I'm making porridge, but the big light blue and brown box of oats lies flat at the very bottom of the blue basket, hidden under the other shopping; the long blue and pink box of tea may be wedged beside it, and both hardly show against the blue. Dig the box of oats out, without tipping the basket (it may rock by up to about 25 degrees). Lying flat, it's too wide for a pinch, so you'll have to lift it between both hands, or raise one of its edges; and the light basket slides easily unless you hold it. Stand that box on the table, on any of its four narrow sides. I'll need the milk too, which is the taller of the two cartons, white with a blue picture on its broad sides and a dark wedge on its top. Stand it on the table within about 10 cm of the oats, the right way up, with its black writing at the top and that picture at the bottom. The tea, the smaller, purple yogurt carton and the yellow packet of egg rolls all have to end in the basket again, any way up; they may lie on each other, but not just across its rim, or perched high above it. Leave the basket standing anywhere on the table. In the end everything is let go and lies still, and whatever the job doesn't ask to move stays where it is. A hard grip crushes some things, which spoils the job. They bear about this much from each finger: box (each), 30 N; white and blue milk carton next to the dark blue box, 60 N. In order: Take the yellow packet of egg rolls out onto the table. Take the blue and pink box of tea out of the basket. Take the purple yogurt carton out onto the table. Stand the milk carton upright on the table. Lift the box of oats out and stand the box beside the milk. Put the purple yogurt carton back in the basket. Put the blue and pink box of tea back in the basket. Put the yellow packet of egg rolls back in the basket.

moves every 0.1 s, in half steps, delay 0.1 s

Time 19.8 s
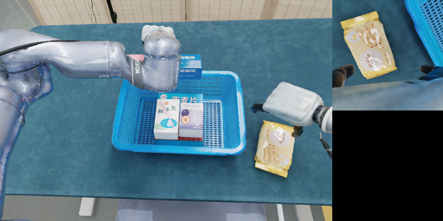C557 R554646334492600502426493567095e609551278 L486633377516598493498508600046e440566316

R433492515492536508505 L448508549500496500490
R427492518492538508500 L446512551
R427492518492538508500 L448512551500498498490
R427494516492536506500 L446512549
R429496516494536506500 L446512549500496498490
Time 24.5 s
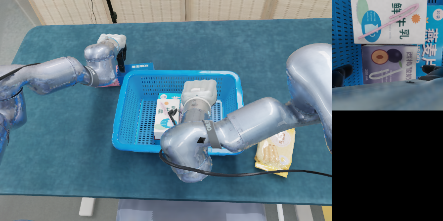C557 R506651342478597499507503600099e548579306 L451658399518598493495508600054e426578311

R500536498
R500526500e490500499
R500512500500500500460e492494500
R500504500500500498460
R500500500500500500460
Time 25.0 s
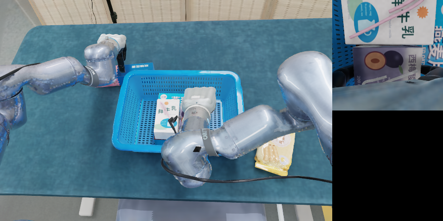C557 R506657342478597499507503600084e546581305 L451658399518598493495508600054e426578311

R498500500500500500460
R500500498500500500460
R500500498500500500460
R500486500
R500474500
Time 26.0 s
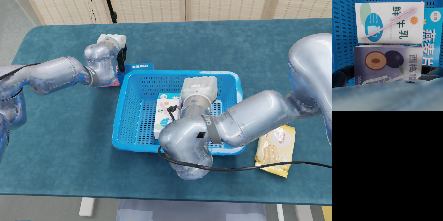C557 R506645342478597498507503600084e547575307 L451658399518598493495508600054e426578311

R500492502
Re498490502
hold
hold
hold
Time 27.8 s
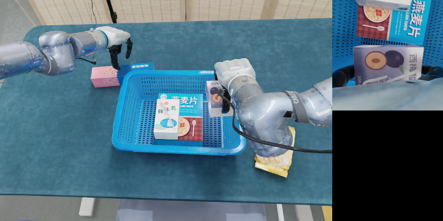C557 R528639350475597496491501600084e579562303 L453649394514597481541511590056e415562309

R571500524502490502490 L544472462502542498512
R571504524502488502490 L548472456502542500510
R573506524502488502490 L552472453504542500512
R573506524502490502490 L552474453504542500510
R571508524502490502490 L550474453502542498512
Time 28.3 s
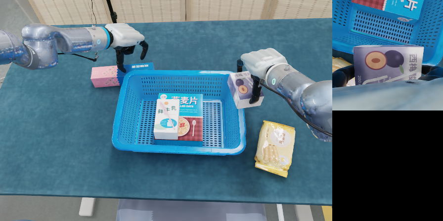C557 R545640356473596496481499598084e598556292 L465643383509597479571508570070e413554309

R569512525502488500490 L548474454502542500510
R563522523502486498490 L550474453504542500512
R555530523502484498490 L548476454504540500510
R547544522500480498490 L544488452502540500509
R539556522498478496490 L540498454500538500506
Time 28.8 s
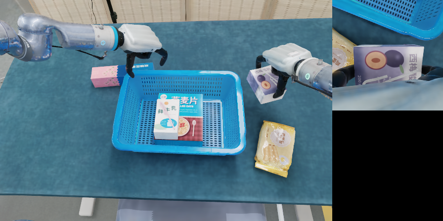C557 R560646363475597494468497595084e606561281 L477637372503598480591506542084e415551309

R535560520498478496490 L530510458500534502505
R533560520498478496490 L526518461500530504500
R533558516498482496490 L520520465498526504500
R529554515498484498490 L518518469498522502500
R519548511498488502490 L517516473500520502500
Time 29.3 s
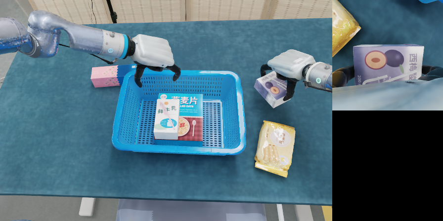C557 R569660368483598489450501587084e606582274 L483640363496598479598508519085e419553311

R510546509498492504490 L515516475500520502500
R502542504498494504490 L513514477500516502500
R494536502498496504490 L511514479500514502500
R492524502 L511512481500514502500
R492516502 L511510483500514502500
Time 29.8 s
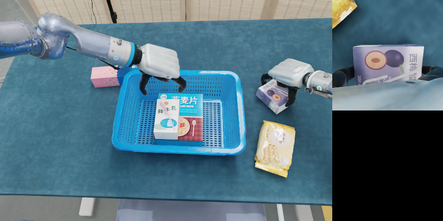C557 R572671369484598487445502584084e599595274 L486644358492598480599509506085e421556313

R494506502500502504522 L509510486500512502500
R494500500500502502522 L507510486500510502500
R496500498498500502519 L505508488500508502500
R500502498498500500505 L505506490500508502500
R502486500 L504506494500508502500
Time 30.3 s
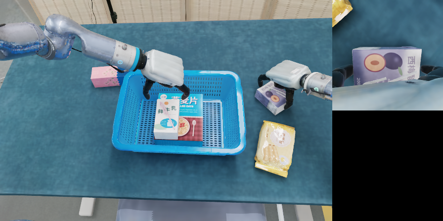C557 R571671370482597487446501584096e598595275 L488646355489598480599510498085e423557314

R498472500 L504504494500506502500
R504470500e516486493 L502504494
R508486498e508496494 L502502496
R506488500
R502486498
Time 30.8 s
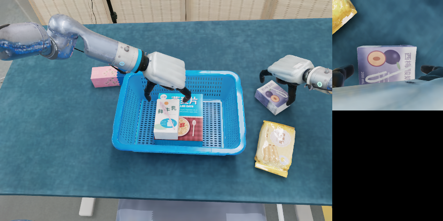C557 R571666370482597487446501584096e600593274 L489646354489597480599511496085e424558314

R502486500
R502488498
R502488498
R504486500
R504492500
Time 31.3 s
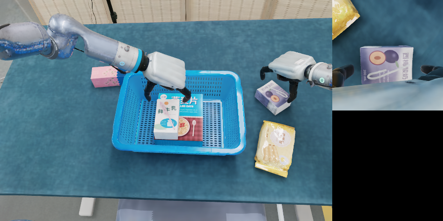C557 R571661370482598487446501584096e602590274 L488646354488597481599511496085e424558314

R502498500
R500500498
hold
hold
hold
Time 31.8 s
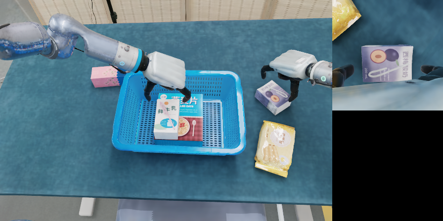C557 R571661370482598487446502584096e603589274 L488646354488597481599511496085e425559314

hold
L500510500
L500518500
L500532498
L500540498
L500536496
L502524496
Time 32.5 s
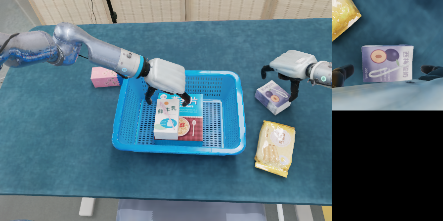C557 R571661370482598487446502584096e603589274 L488653354488597481599512496086e426563314

L502512498498500498460
L502504500498500498460
L500500498500500498460
L500498498500500500460
L500498498498500500460
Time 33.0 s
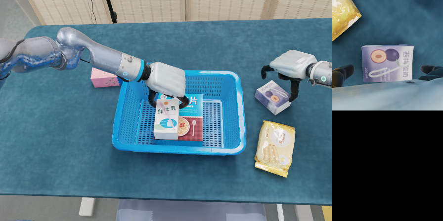C557 R571661370482598487446502584096e603589274 L488655354488597481599511495061e427566314

L500500498498500500460
L502486500
L502474500
L502450502
L504434502
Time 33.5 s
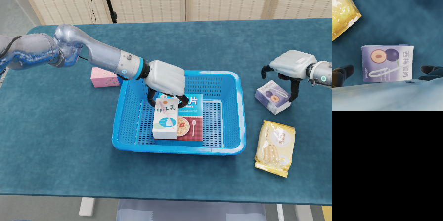C557 R571661370482598487446502584096e603589274 L488651353487597480599512495061e426562314

L504442504
L502462504
L502482502
L504490502
L504496500
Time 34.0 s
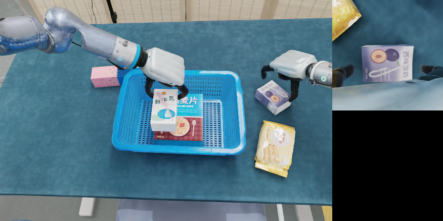C557 R571661370482598487446502584096e603589274 L488643354487597481599512495061e424556314

L504496500
L504496500
L504496500
L502496500
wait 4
R498496496504496500500 L494496496504498500490
R494492492506492500500 L488492495508498500490
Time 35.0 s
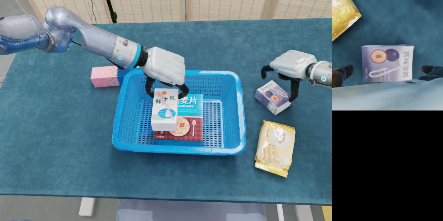C557 R571661370483598488445501583096e603590272 L488642353488598482599511495061e421554312

R483482483510484499500 L467484490516494499490
R477472475514478497500 L453478486522492501490
R472466469518474497500 L441472481526490501490
R472464467520472495500 L437468481530490500490
R468464466520470497500 L435468479528488501490
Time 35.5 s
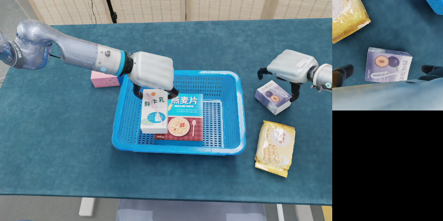C557 R565653363490599501427492568096e604593265 L477635348489599504599511502061e403547299

R468466468520468497500 L435468479528488501490
R466472468520470495487 L435470477530488500490
R464476468520470495487 L435472475530488500490
R464482468520468495475 L433478473528488503490
R465484472518470495483 L433482473530486504490
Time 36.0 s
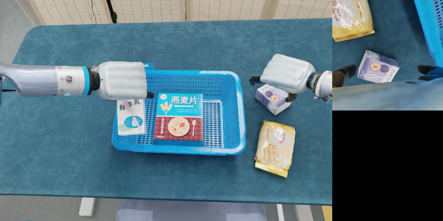C557 R558647356494599516412487545076e604596260 L464627342487595527599510512061e388548278

R463486472518470495477 L432486469530486504490
R463488472520468493484 L432488467530486504490
R461492472518470493490 L432490467530486506490
R465496474516474493500 L434490465530484506490
R467500478514476495500 L438498465530486504490
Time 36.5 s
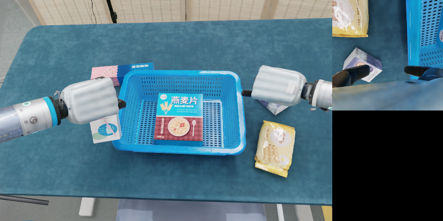C557 R549645350495595531403488519049e603598259 L447623335478583552596510525061e383558247

R469502480512478495500 L440506467530486504490
R471502481512480495500 L444522469532486506490
R473504483510482496500 L446534471532486508490
R475504485508484496500 L452544468532486508490
R479504487508484496500 L456548468532486508490
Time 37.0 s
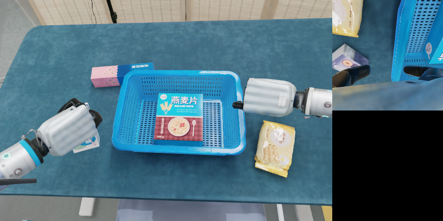C557 R543645346493592539400492502049e602599260 L433629328465561571592509538061e395576220

R481504487508486498500 L458550468532486508490
R483504489506488498500 L458548470534488508490
R483502489504490498500 L461542472534488506490
R486502491506490498500 L463540474532488506490
R486502491506490498500 L471536479528490505490
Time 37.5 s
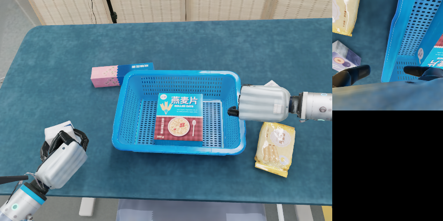C557 R540646343491589544401495491049e601599262 L421641320452534580586504550061e414596213

R488502493504492498500 L475536483524492505490
R490502495504494498500 L485530489520496503490
R490502495502494498500 L490532493516496501490
R492500494 L498528498510498499490e488524545
R496500498 L502526500e484516539
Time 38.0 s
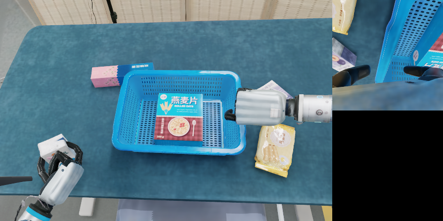C557 R537646342491589546401496486049e600600262 L416652317446521581583500556061e419607222

L506516500
L504508500
L506500502504502500520
L504498500502502500520
L504494500502500500518
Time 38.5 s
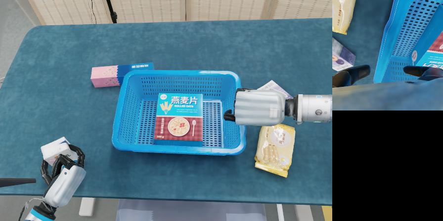C557 R537646342490589546401496486049e600600263 L416653318447520582584499555068e417608226

L502498500500500500506
L500504498
L502504498
L502504498
L502488498
L502474498
